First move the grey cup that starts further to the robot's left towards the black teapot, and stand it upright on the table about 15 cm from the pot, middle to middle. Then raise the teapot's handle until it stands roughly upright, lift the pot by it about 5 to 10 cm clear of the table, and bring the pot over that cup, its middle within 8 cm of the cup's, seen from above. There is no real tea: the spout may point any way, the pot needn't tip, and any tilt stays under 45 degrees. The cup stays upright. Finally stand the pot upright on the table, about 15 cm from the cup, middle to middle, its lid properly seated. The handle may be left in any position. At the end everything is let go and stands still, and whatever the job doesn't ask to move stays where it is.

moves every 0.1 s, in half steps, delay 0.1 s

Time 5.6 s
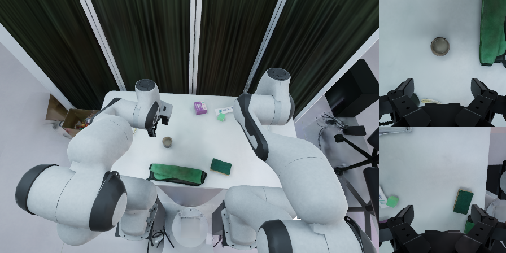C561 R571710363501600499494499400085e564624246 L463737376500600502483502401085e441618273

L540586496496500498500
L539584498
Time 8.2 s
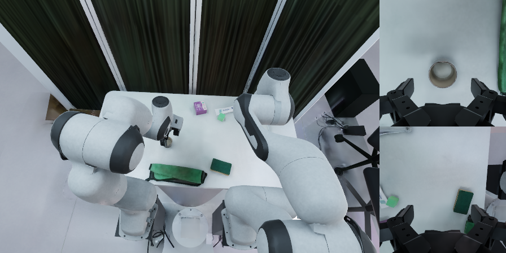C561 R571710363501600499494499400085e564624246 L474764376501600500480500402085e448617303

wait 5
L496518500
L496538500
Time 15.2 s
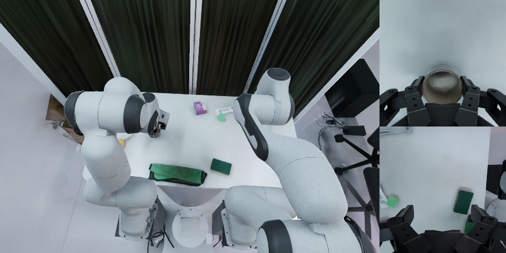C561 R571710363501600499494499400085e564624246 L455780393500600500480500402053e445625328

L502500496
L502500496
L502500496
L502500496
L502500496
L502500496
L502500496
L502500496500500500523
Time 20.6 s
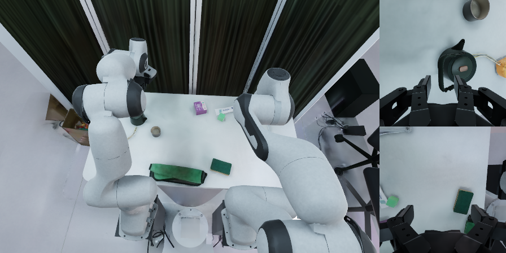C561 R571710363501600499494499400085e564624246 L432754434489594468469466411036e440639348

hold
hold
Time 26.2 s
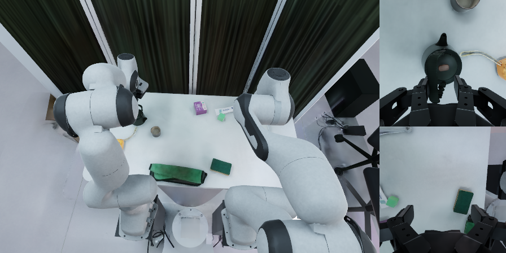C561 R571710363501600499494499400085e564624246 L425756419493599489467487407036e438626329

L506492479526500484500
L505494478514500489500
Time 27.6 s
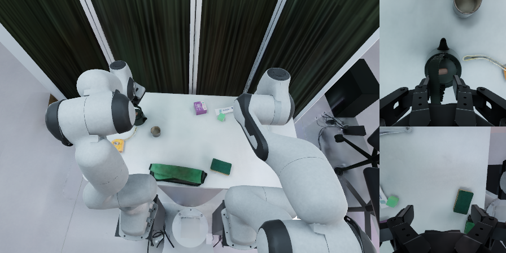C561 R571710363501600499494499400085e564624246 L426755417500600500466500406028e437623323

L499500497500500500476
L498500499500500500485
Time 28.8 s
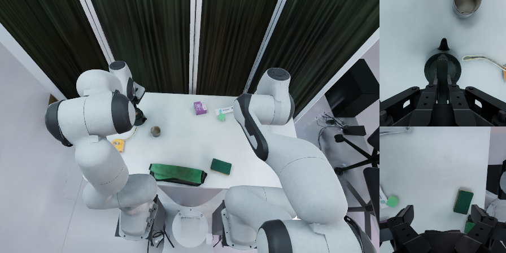C561 R571710363501600499494499400085e564624246 L425755416501600500466500406010e437622322

L504388502
L524388488
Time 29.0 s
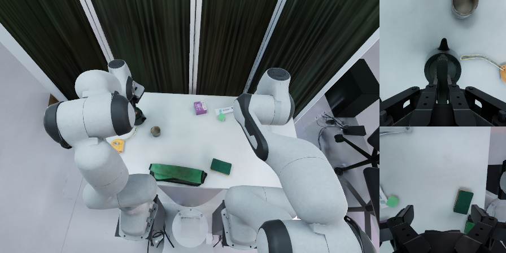C561 R571710363501600499494499400085e564624246 L425751416501600499466500406010e438621320

L545400473
L550428472
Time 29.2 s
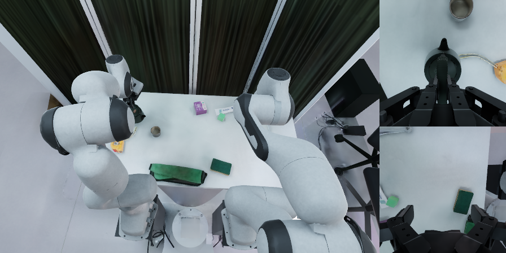C561 R571710363501600499494499400085e564624246 L426742415501600500466500406010e439619313

L566458458
L575478449
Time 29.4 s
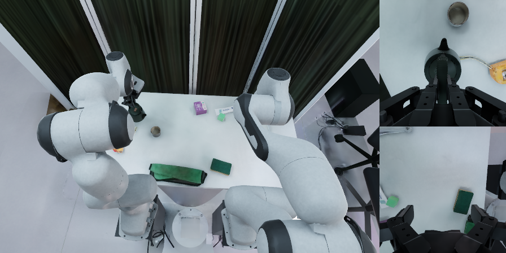C561 R571710363501600499494499400085e564624246 L430738412501600500466500406010e440618309

L580488444
L580488444
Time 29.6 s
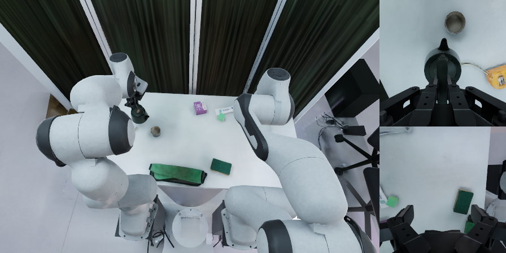C561 R571710363501600499494499400085e564624246 L435739408501600499466499406010e441617305

L573484450
L564482458
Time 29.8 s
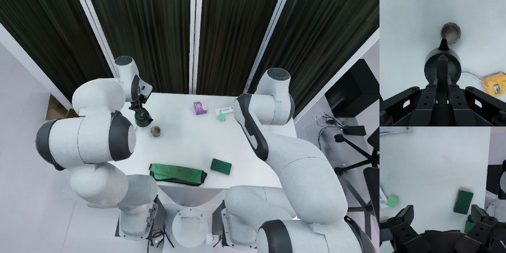C561 R571710363501600499494499400085e564624246 L441739404501600498465499406010e442616302

L553480466
L540482478
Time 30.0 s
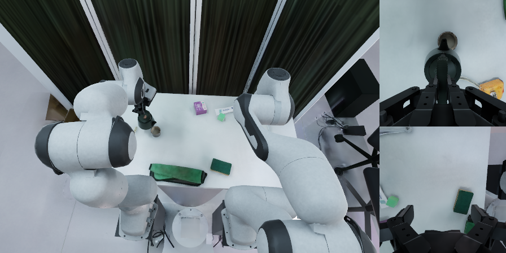C561 R571710363501600499494499400085e564624246 L444739400501600498465498406010e443616299

L533482483
L530484489
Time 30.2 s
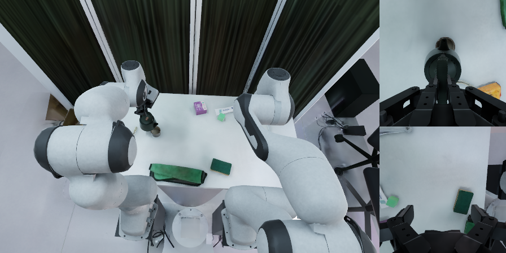C561 R571710363501600499494499400085e564624246 L446739398501600498465498406010e443616297

L529484492
L530484495
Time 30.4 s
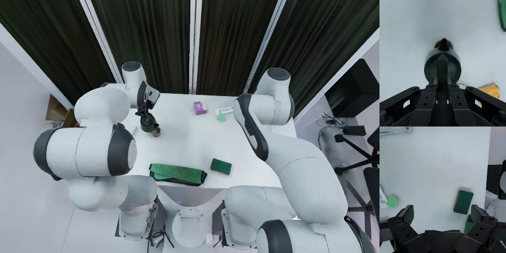C561 R571710363501600499494499400085e564624246 L447738397501600498466498406010e443616295

L530484495
L530484495
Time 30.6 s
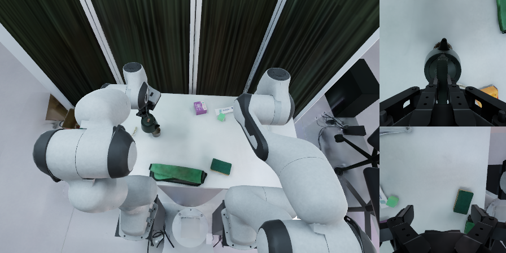C561 R571710363501600499494499400085e564624246 L448738396501600498466498406010e443616294

L530486495
L525486499
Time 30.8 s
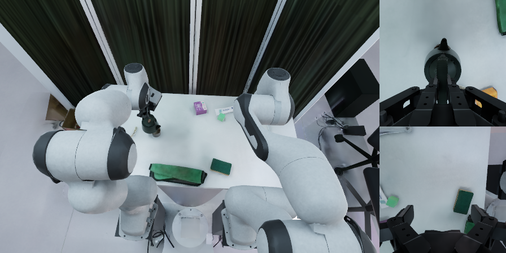C561 R571710363501600499494499400085e564624246 L449738395501600498466498406010e444616294

L521486504
L517484506
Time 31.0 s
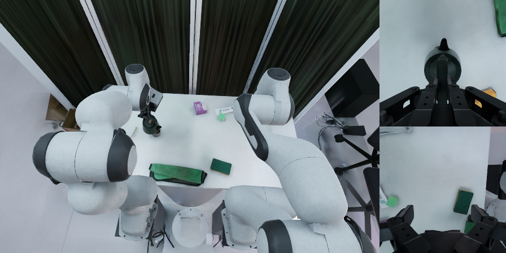C561 R571710363501600499494499400085e564624246 L450738394501600498466498406010e444616293

L515484510
L513486509
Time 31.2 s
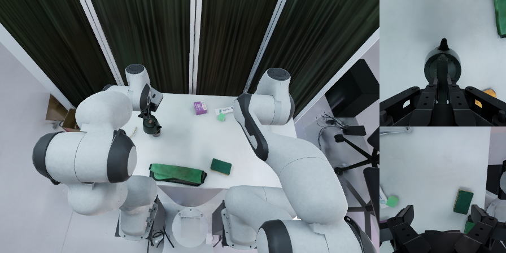C561 R571710363501600499494499400085e564624246 L451738394501600499466499406010e444616292

L510490507
L505494507
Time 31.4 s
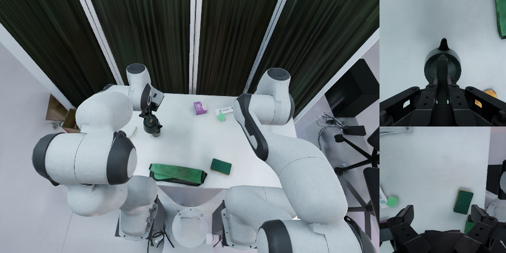C561 R571710363501600499494499400085e564624246 L452737395500600500466500406010e444616291

L502498505
L500500504
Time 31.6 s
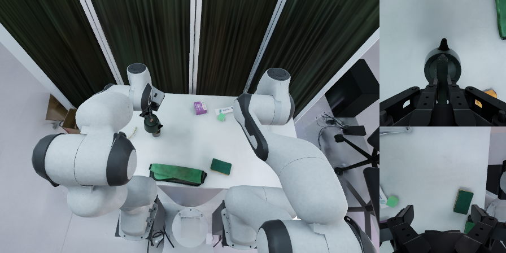C561 R571710363501600499494499400085e564624246 L452736395500600500466500406010e444616291

L498502504
L498502504
L498502504
L498502504
L498502504
L498502504
L498502504
L498502504
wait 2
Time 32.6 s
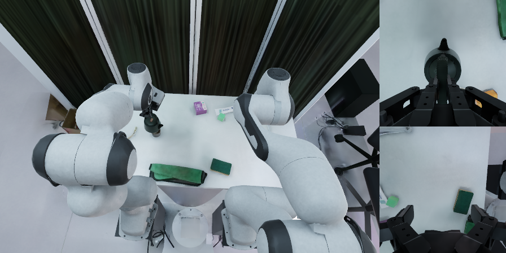C561 R571710363501600499494499400085e564624246 L453736395500600500466500406010e444616291

hold
hold
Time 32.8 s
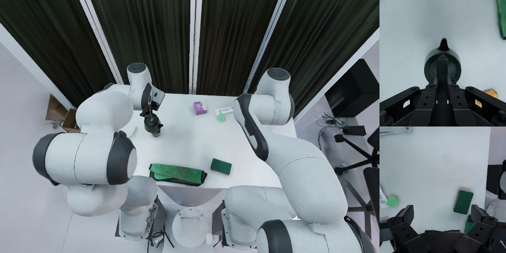C561 R571710363501600499494499400085e564624246 L453737395500600500466500406010e444616292

hold
hold
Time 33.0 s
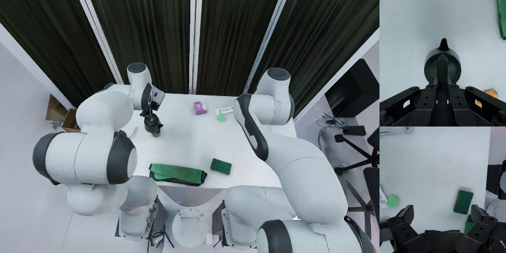C561 R571710363501600499494499400085e564624246 L452737396501600500467500406010e444616292

hold
L479500514
L460500529
L441500546
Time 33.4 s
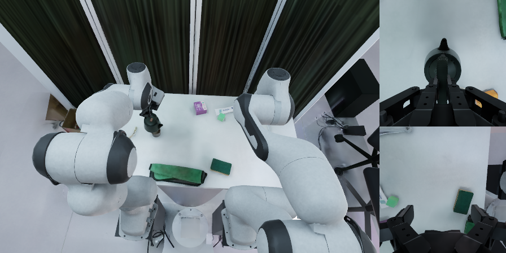C561 R571710363501600499494499400085e564624246 L452736396501600500467500406010e444616292

L425502559
L425504559
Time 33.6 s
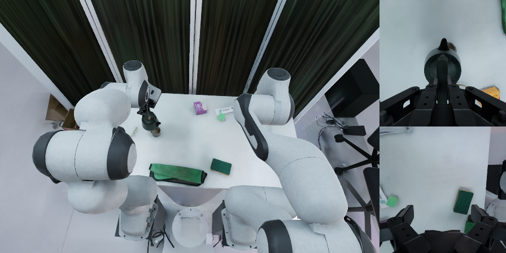C561 R571710363501600499494499400085e564624246 L448736399502600500468501405010e443616295

L424506562498506504490
L424506565497506505490
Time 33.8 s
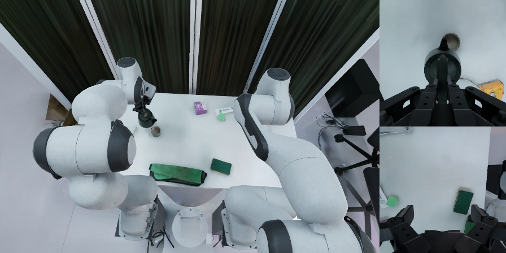C561 R571710363501600499494499400085e564624246 L441736404502600501469502405010e442616299

L425506563497506505490
L428520562497506505490
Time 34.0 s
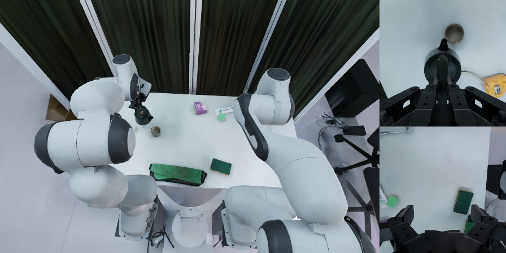C561 R571710363501600499494499400085e564624246 L437736408502600501469502405010e441617303

L428536558495508504490
L447536543495508504490
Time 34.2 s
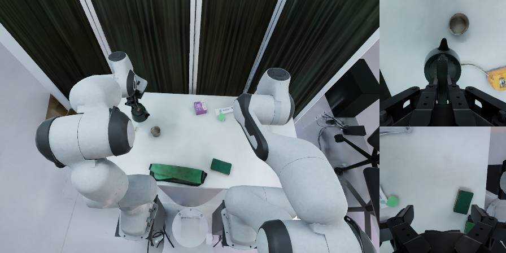C561 R571710363501600499494499400085e564624246 L432737412502600501469502405010e440617307

L465552529498508504490
L482558518498506504490
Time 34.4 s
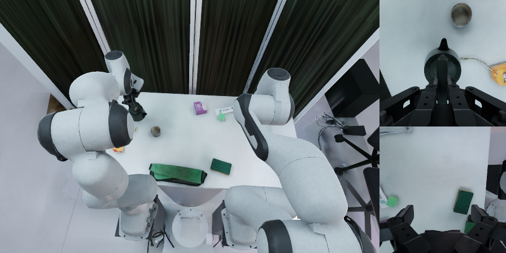C561 R571710363501600499494499400085e564624246 L427741416502600500469501405010e439619313

L493558510500506504490
L497550505500506504490
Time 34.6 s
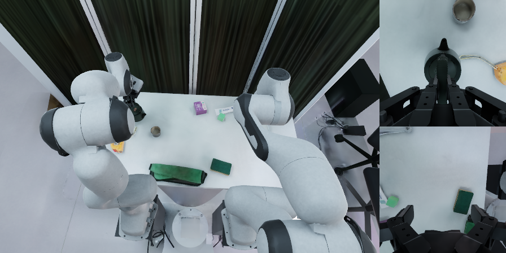C561 R571710363501600499494499400085e564624246 L426745416502600499469500405010e438620317

L498540504500506504490
L497532501501506503490
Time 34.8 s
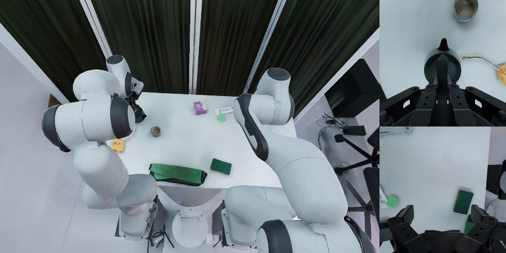C561 R571710363501600499494499400085e564624246 L426749417502600499469500405010e438621319

L497526501501506503490
L498522499503506504490
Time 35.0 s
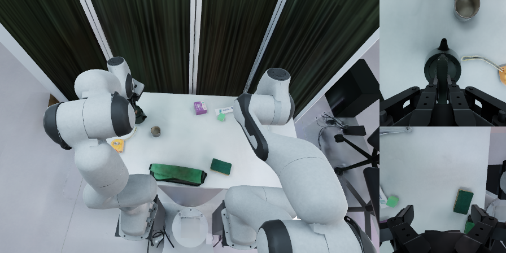C561 R571710363501600499494499400085e564624246 L426751417502600499469500405010e438622321

L498520499503506504490
L499520497501506503490
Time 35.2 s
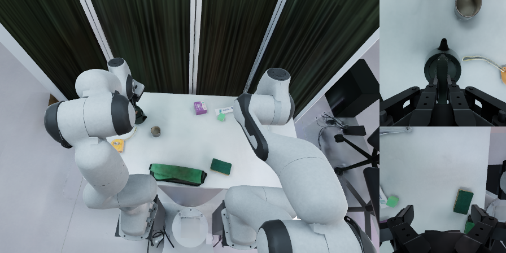C561 R571710363501600499494499400085e564624246 L426752417502600499469500405010e438622322

L500522496501506503490
L500518496501506503490
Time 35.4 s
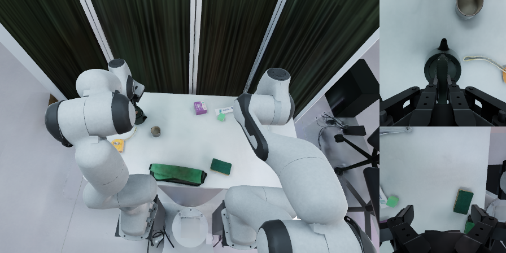C561 R571710363501600499494499400085e564624246 L426754417502600499469500405010e438622323

L500512496501506503490
L500506496501506503490
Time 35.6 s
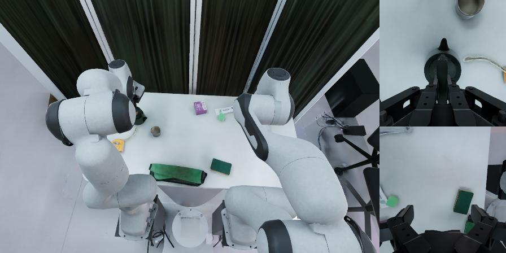C561 R571710363501600499494499400085e564624246 L426755417502600499469500405010e437623324

L500502496501506503490
L500502496501506503490
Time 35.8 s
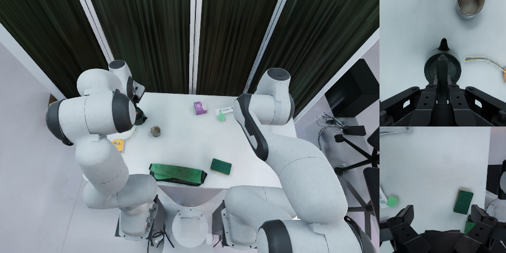C561 R571710363501600499494499400085e564624246 L426755417502600499469500405010e437623324

L500502496501506503490
L500502496501506503490
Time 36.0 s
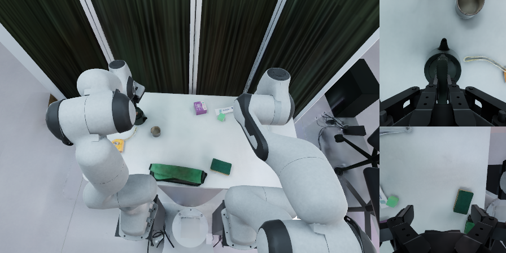C561 R571710363501600499494499400085e564624246 L426755418501600499468500405010e437623324

L501502494
L501502494
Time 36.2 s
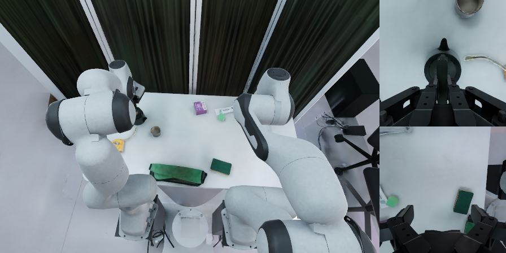C561 R571710363501600499494499400085e564624246 L426755418501600499467500406010e437623324

L501502494
L501502494
